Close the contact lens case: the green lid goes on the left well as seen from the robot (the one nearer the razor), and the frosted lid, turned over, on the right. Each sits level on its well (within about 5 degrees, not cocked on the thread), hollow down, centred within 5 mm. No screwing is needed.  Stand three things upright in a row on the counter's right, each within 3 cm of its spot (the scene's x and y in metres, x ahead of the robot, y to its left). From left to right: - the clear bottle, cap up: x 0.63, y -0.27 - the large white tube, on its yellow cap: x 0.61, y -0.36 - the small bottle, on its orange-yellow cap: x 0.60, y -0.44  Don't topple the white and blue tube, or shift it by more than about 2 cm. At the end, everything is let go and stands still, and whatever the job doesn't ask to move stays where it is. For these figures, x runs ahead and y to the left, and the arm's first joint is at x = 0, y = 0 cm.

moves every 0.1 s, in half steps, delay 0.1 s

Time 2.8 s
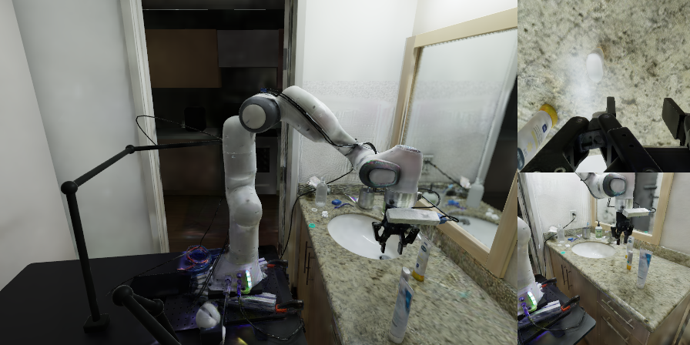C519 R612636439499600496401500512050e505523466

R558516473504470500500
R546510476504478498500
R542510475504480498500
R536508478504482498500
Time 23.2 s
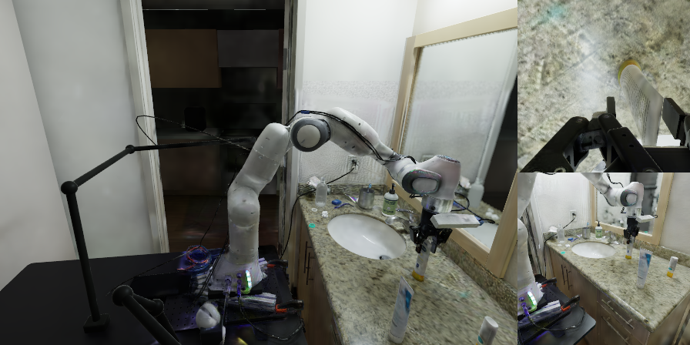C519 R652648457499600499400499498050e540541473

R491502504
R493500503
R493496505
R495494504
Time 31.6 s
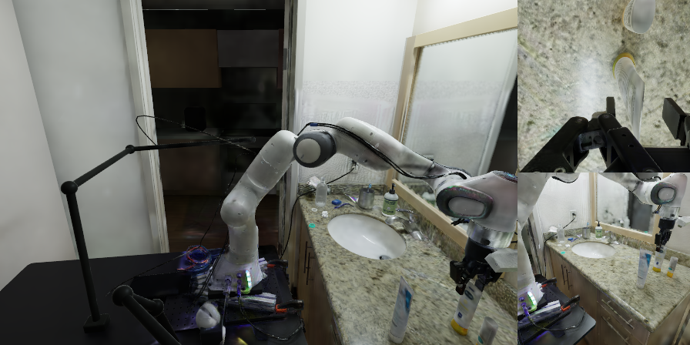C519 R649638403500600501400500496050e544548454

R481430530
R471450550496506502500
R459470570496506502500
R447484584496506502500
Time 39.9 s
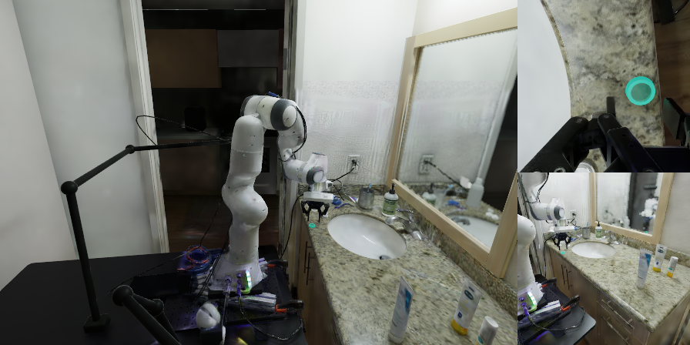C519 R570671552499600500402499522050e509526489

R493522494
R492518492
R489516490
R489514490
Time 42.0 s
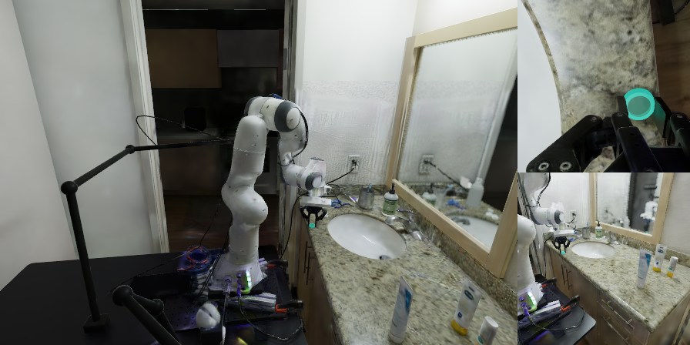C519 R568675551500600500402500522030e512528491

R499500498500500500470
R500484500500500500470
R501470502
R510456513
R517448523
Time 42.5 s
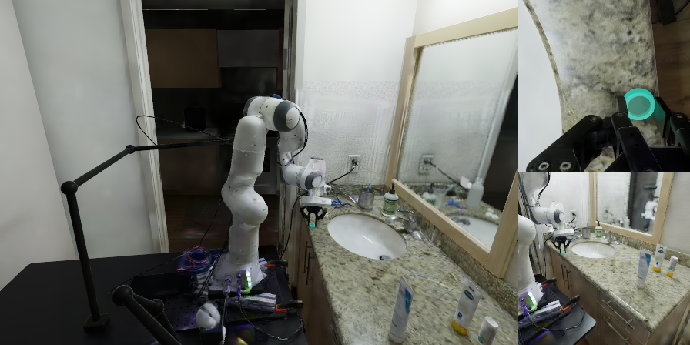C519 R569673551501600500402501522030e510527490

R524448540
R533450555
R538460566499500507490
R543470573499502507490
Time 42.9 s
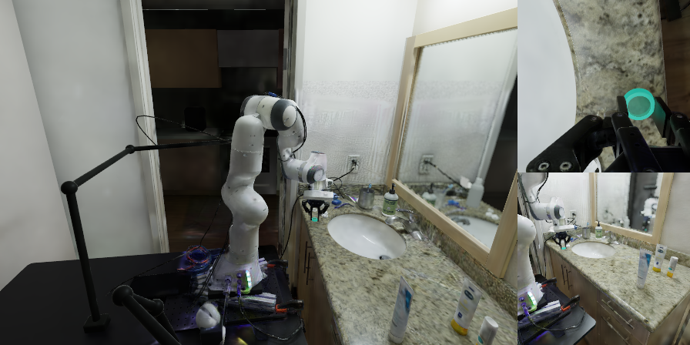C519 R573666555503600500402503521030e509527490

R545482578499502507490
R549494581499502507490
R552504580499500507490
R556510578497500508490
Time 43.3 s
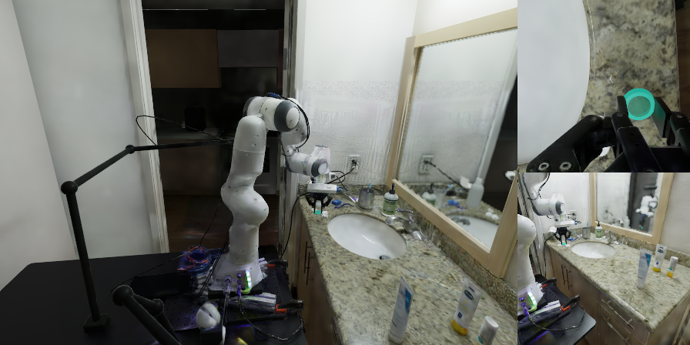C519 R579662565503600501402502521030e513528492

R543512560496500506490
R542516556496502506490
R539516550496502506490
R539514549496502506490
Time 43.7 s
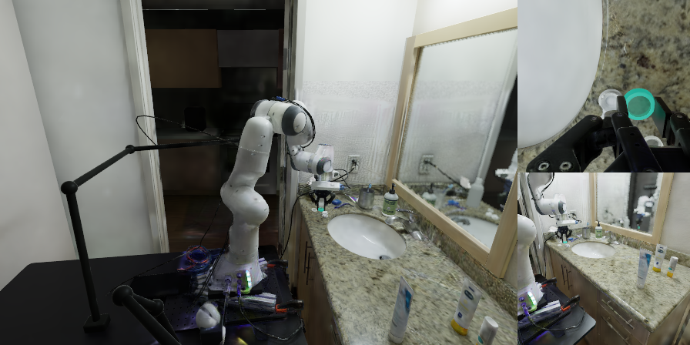C519 R584663572502600502402501521030e518532496

R532512538495500504490
R530512535495500504490
R526512530495500504490
R524510529
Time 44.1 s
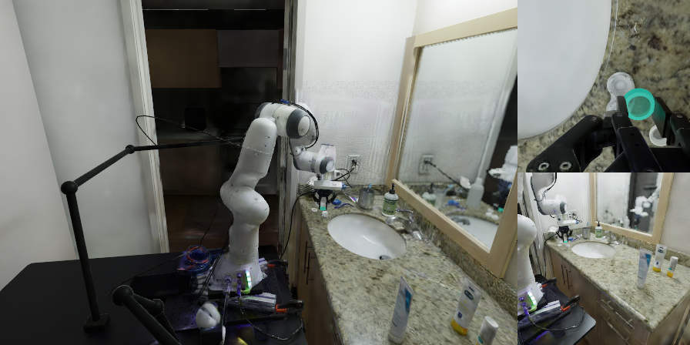C519 R588664577501600502402501521030e522535499

R523510527
R522510525
R521510523
R521510523
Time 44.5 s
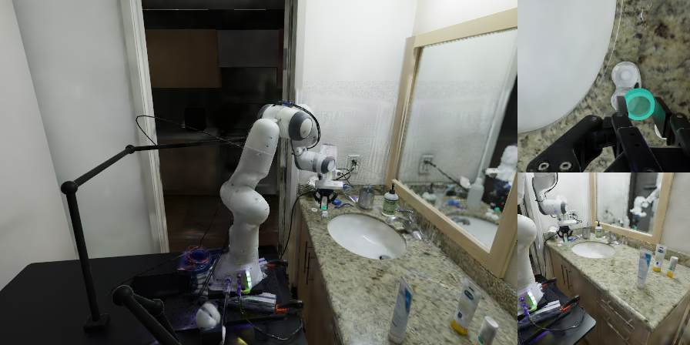C519 R590664579501600502402501521030e524536500

R519510518
R515508513
R513508510
R510506509
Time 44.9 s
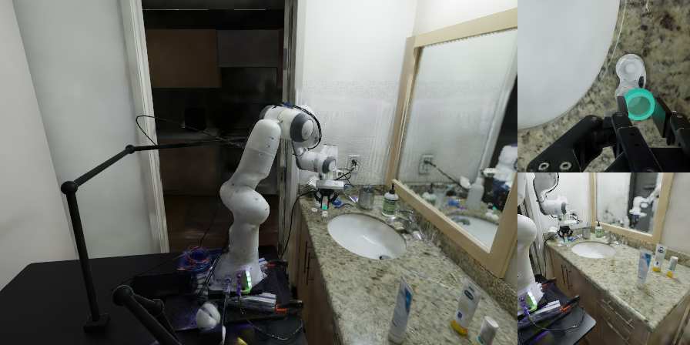C519 R591665581501600502402501521030e525538501

R510506507
R508506508
R508506508
R505504507
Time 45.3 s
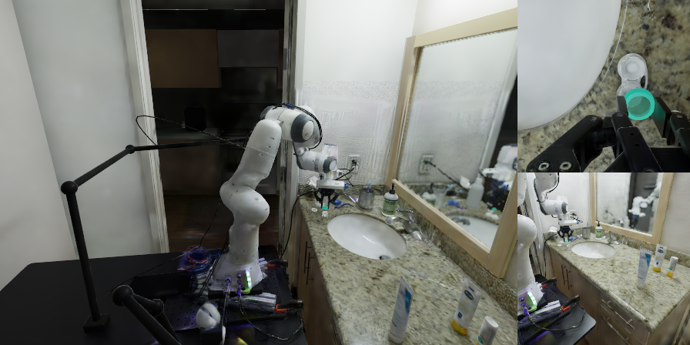C519 R592665581500600500402500521030e526538502

R503504503
hold
hold
hold
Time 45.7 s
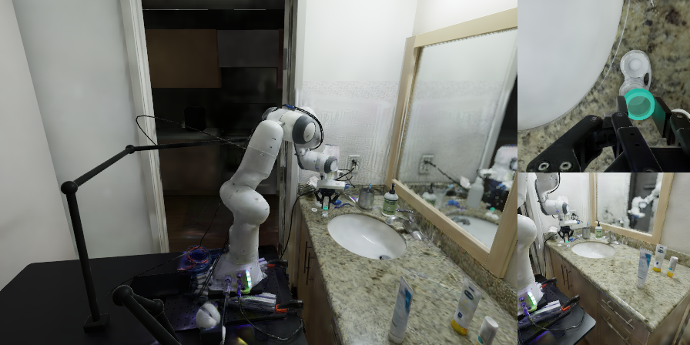C519 R592666582499600500402499522030e527539502

R497496499
R497496499
R497496499
R497496499
R497496499
R497496499
R497496499
R499496498
R499496498
R498498496
hold
R497500497
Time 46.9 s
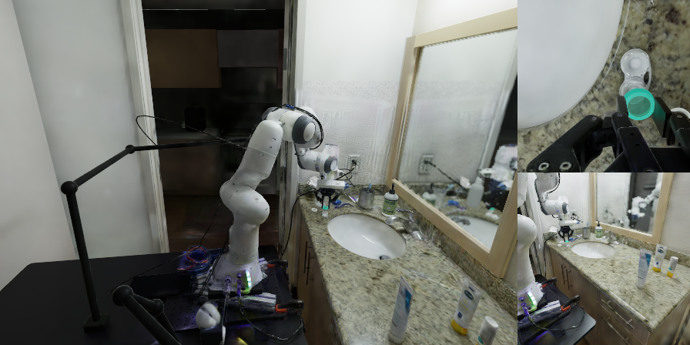C519 R592666582500600500402500521030e527539502

R497500497
R497502497
R497512497
R497522497
R499526498
R503530501
R507532506
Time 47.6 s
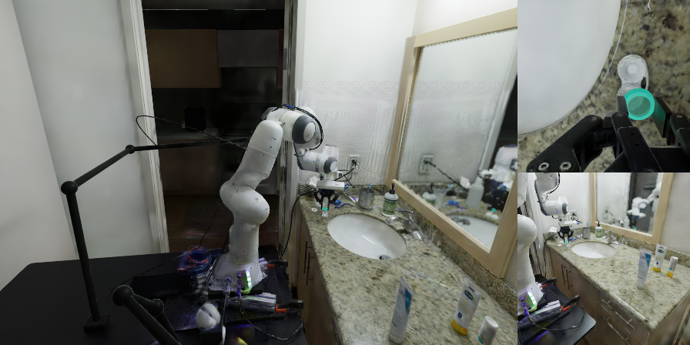C519 R591667581499600498402499521030e527539502

R508530509
R511530510
R512528512
R513528514505500498490
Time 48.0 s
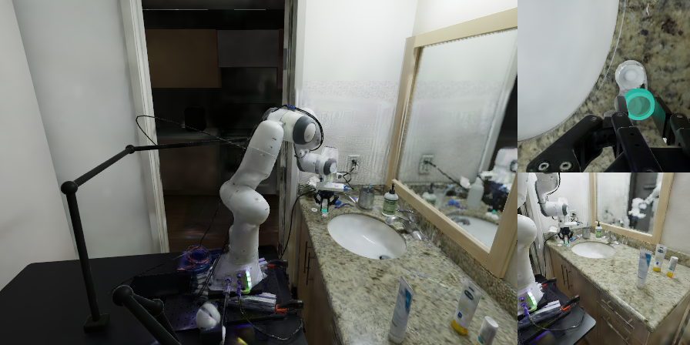C519 R590669580498600497402499521030e528540503

R515526513505500498490
R515526513505500498490
R515524513505500496490
R515520513505500496490
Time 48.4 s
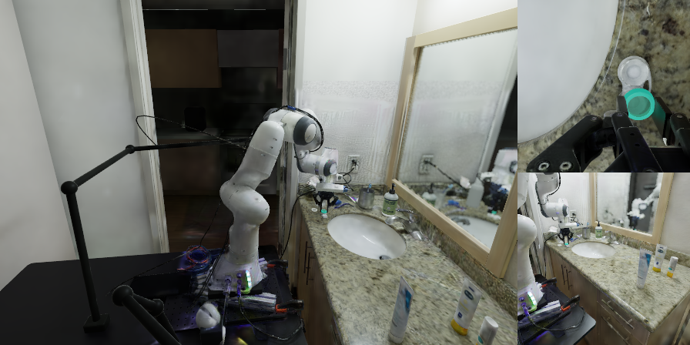C519 R590671580498600498402498521030e529541503

R515518513505500496490
R515516513505500498490
R515516513505502498490
R511516510
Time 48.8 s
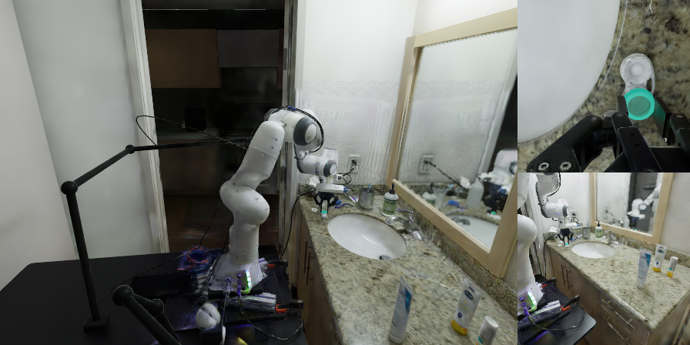C519 R591672581499600499402499521030e529541503

R508512508
R505506507
R502506504
R502506504
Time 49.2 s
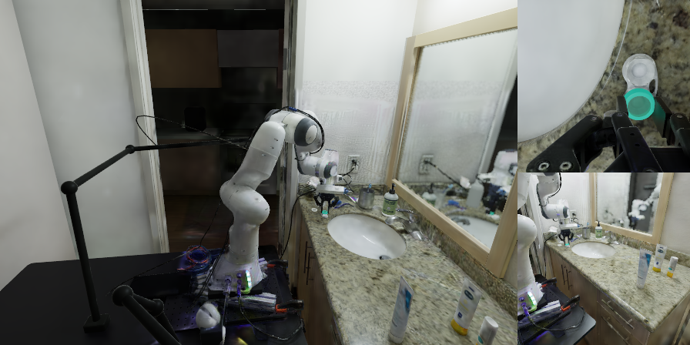C519 R592672581500600500402500522030e530542504

R502504504
R502504504
R501504502
R498504501
R497504499
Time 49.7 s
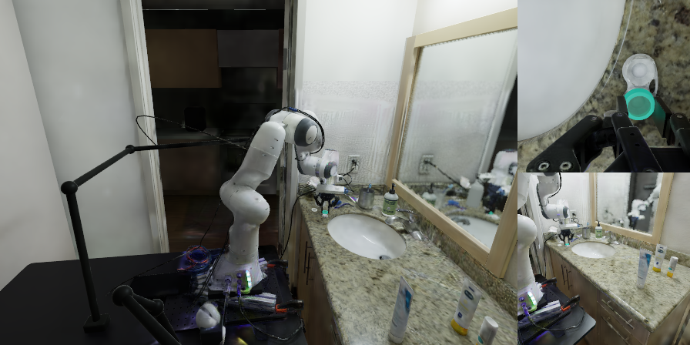C519 R592672582500600500402500522030e530542504

R497504499
R497504499500500500520
R497504499500500500520
R497504499500500500520
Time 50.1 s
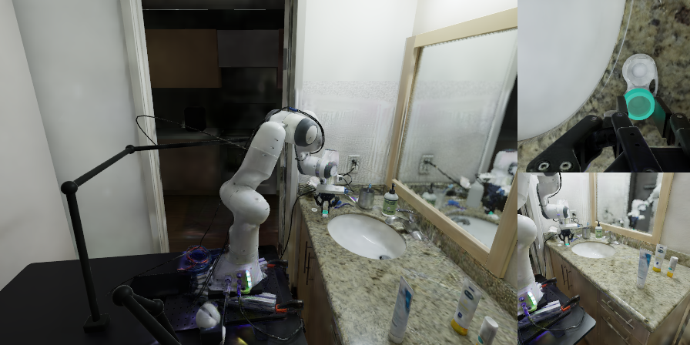C519 R592673582500600500402500522037e530542504

R497500499500500500512
R500478500499496498500
R502460499497494497500
R499454498487482490500
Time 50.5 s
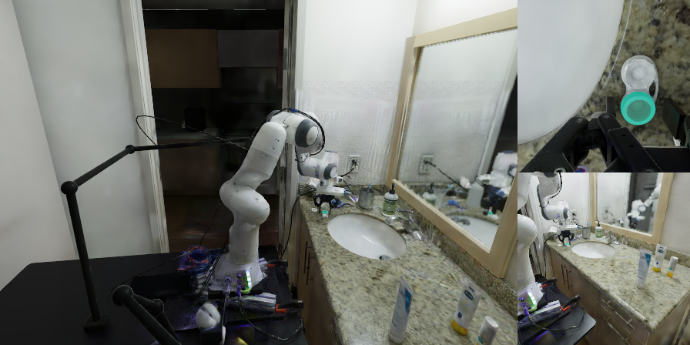C519 R592674582500600500402500522050e530543505

R492450492478472485500
R484452488471464484500
R477454486468462481500
R476456484468462481500
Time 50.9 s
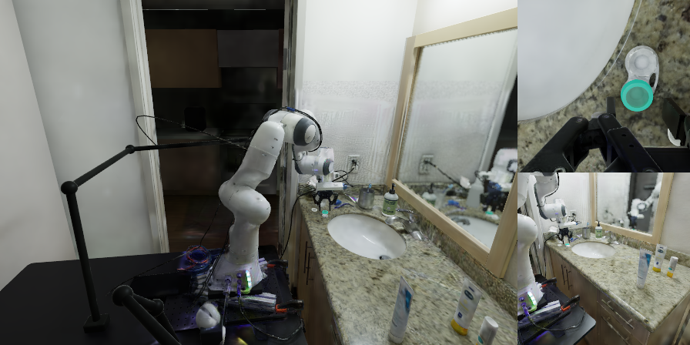C519 R591670584508599492401509506050e527542507

R475460483467462479500
R477462482467462479500
R476466480467462479500
R474468481467464479500
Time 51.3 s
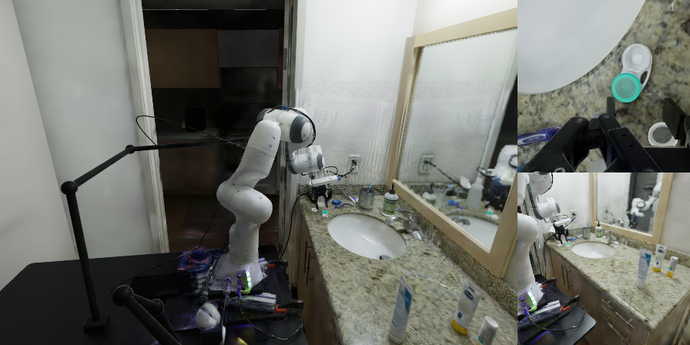C519 R588668585522596481403519483050e523541510

R473470479466464478500
R473472479466464478500
R472472482466464478500
R473476483466464478500
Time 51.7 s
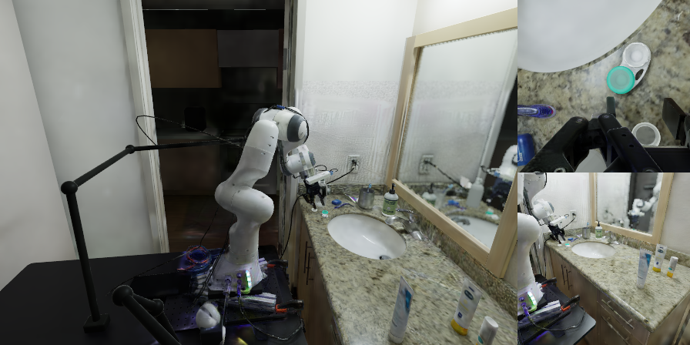C519 R584667586536589473411524461050e519541513

R476478484466464478500
R477482486466464478500
R480486489467464479500
R482490493467462479500
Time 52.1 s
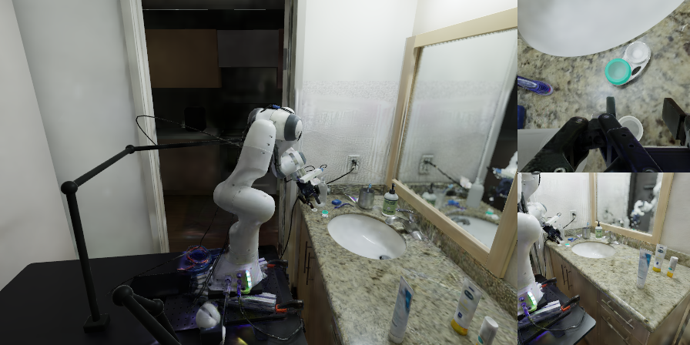C519 R580666587552580469424526441050e515541516

R484492494466462478500
R486492497466462478500
R487494499464462478500
R487492501464462478500
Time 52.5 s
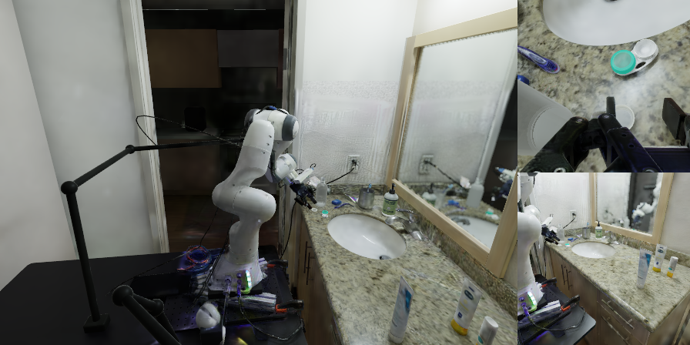C519 R577667589566569471440525424050e512542520

R490492502464462478500
R490492502464462478500
R490492502464462478500
R492492501467464479500
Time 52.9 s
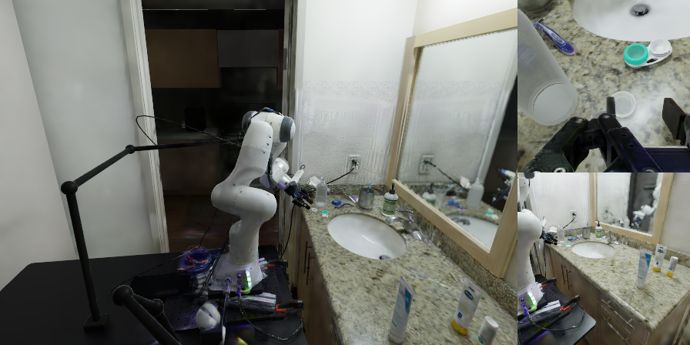C519 R574668592578558476459518410050e510545524

R494490501470468481500
R497488499472472482500
R499486498473474483500
R497486499473474483500
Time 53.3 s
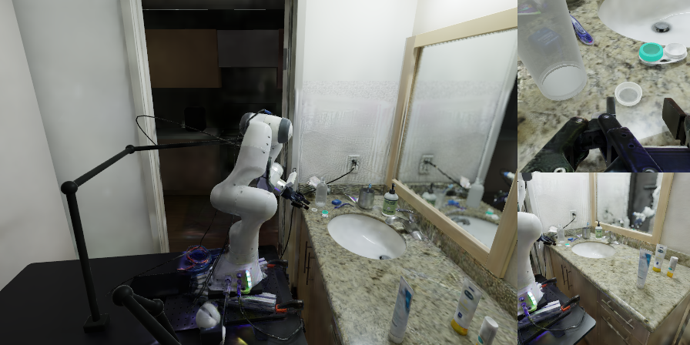C519 R572670594586549483476510404050e508547527

R497486499473474483500
R500484496479482487500
R502484490485490491500
R506480489490496493500
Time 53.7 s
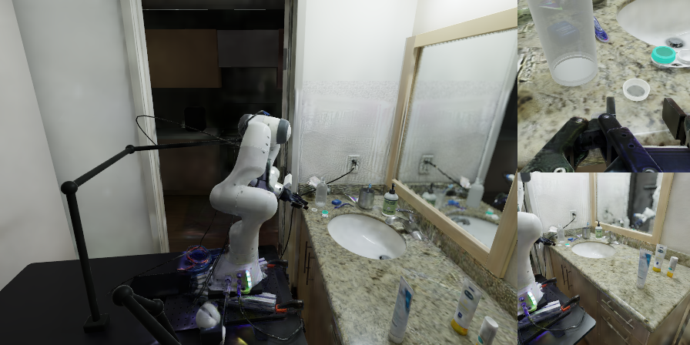C519 R571671596589543489487503401050e506548528

R508478488493500494500
R507478486493500494500
R507480486493500494500
R504482489494500496500
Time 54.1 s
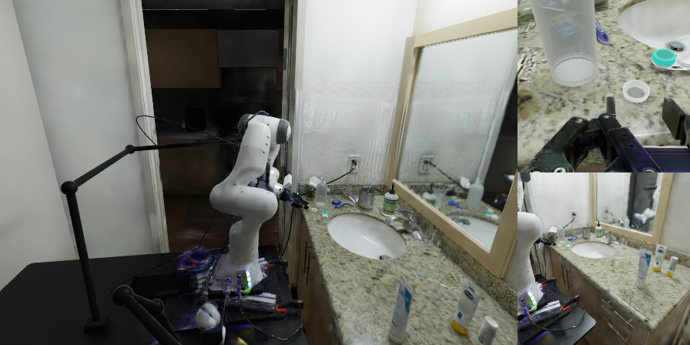C519 R572670595590542489487502401050e506548528

R500486491
R498488495
R496492495
R497494497
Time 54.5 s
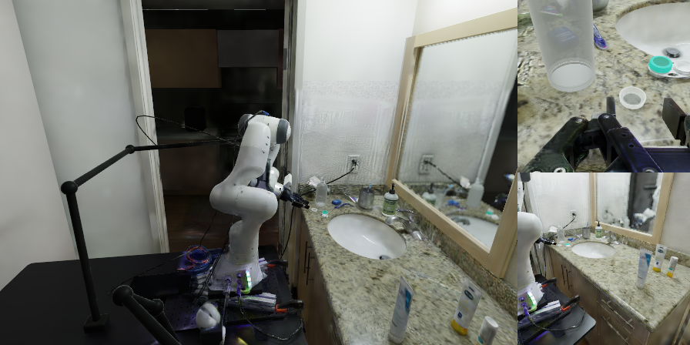C519 R572668595591540488487500401050e506547528

R497496497
hold
hold
hold
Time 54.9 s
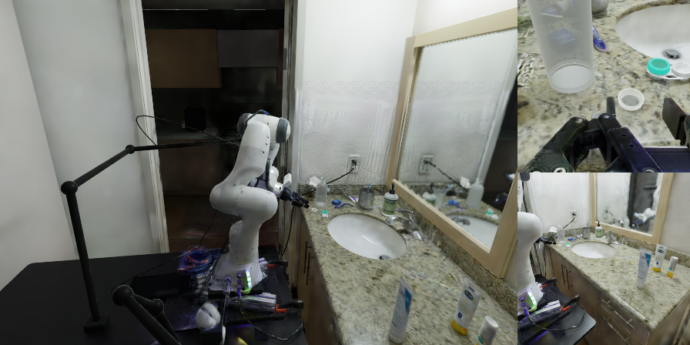C519 R572668594591540488487500401050e506547527

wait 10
R515512500
R530520498
R532522499
R536526502
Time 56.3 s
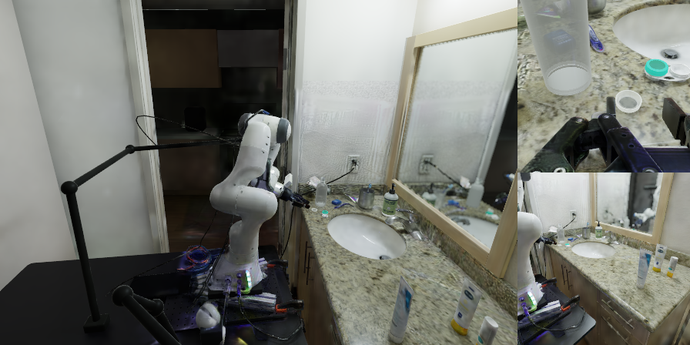C519 R574668592590541487485500401050e507547527

R534528509
R532528514
R528526518
R526526519503494501500
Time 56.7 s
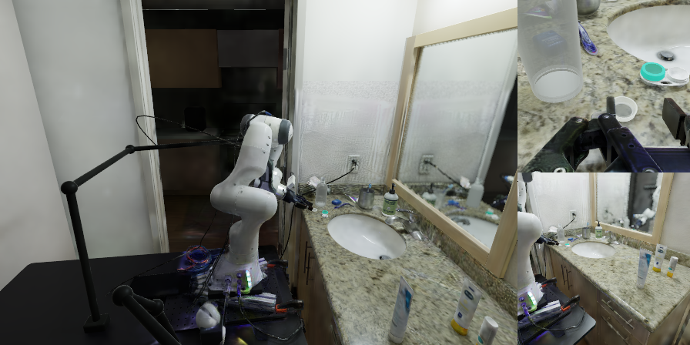C519 R577670591591540485485498401050e509548528

R526524519504494500500
R526524519505494502500
R526524519505496502500
R524522520505496502500
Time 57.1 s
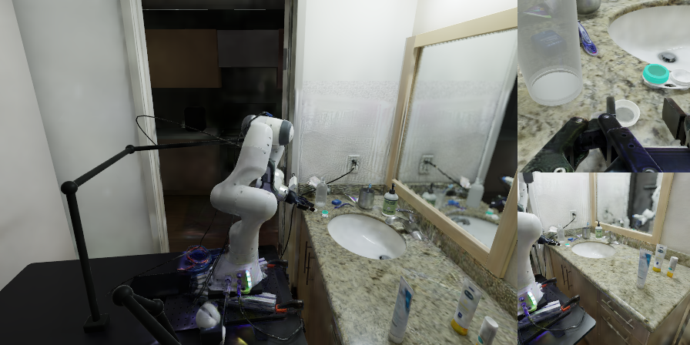C519 R580671591591540485485498401050e510549528

R520520520505496502500
R513518520505494502500
R511518519504494500500
R509516520504494500500
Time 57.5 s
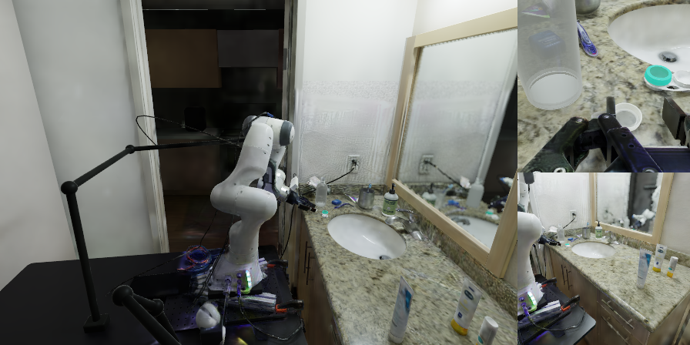C519 R581672591591540485485498401050e510550529

R509516520504496500500
R509514516
R506510513
R501506508
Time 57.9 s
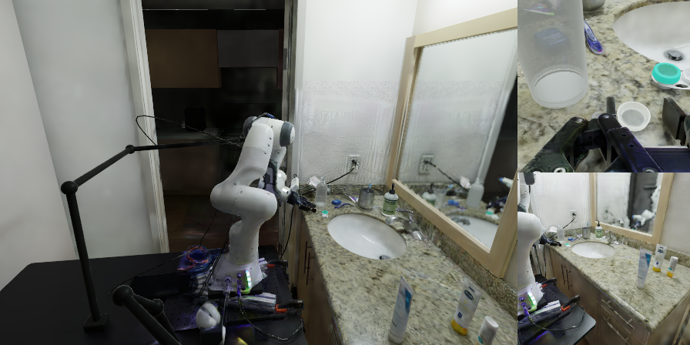C519 R582674592591541487486500401050e511551529

R498500505
R496498502
R496498500
hold
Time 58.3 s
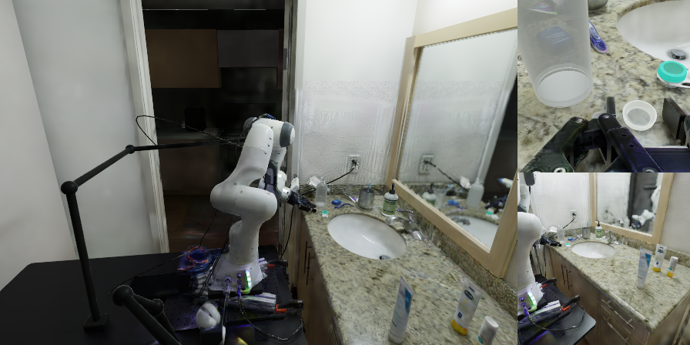C519 R582674593591540488487500401050e511551530

hold
hold
R500498496
R500498496
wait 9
R499498498498500501460
R499496498498500501460
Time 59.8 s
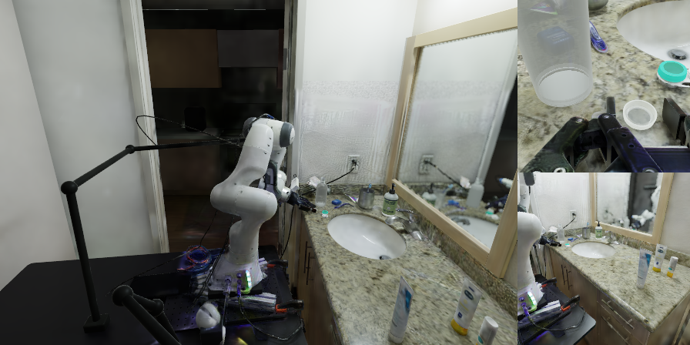C519 R582674593591540488487500401046e511551530

R499496498498500501460
R499496498499500503463
R499496498499500503470
R497496499499500503470
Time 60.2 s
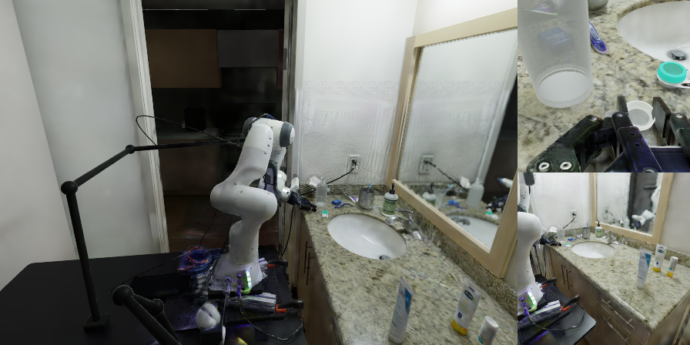C519 R582674593591540488487500401030e511551529

R497482499503500507470
R497466499506502513490
R498458495511504526490
R499454487517508538490
R497460479520508546490
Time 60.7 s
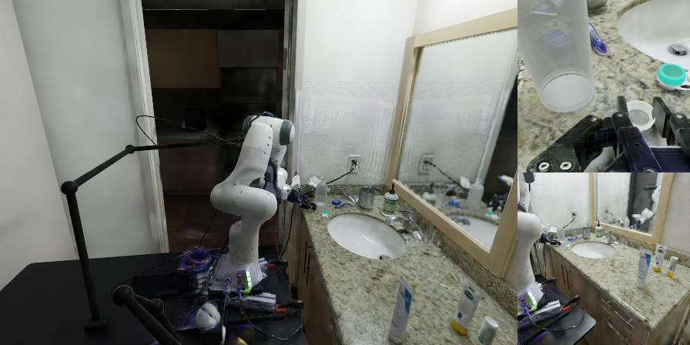C519 R582670594587548488484504401030e511547525

R499466472521508548490
R495476463523508547490
R491486458523508547490
R485494456523506549490
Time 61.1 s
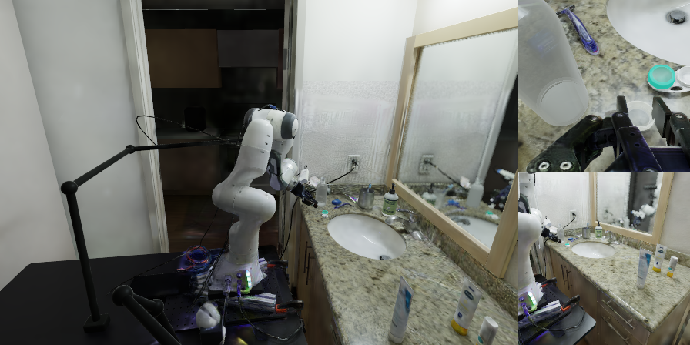C519 R583667590572569491477512403030e513539514

R485496456523506549490
R485496456523506547490
R488494457523506547490
R487494460523506547490
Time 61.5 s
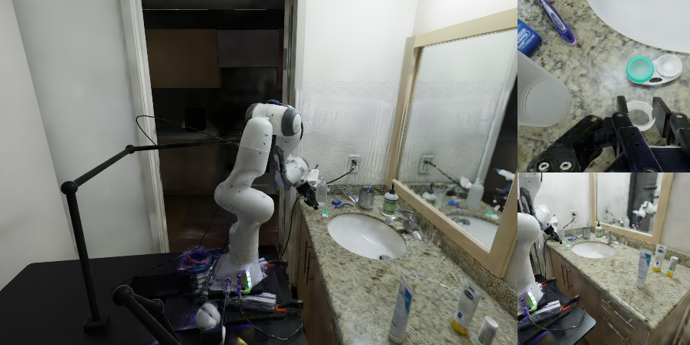C519 R581667584552585498468517407030e514534505

R487494460523506547490
R488494462524506544490
R488494462524506544490
R488494462526504543490
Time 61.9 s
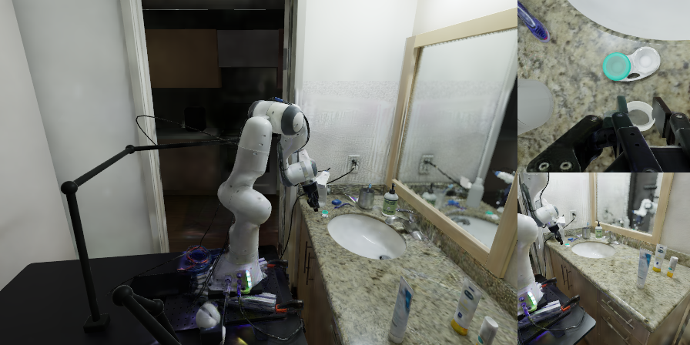C519 R580667578530595506458519411030e516531497

R489494461526504543490
R492494462526504543490
R492494462525504542490
R491494465525504542490
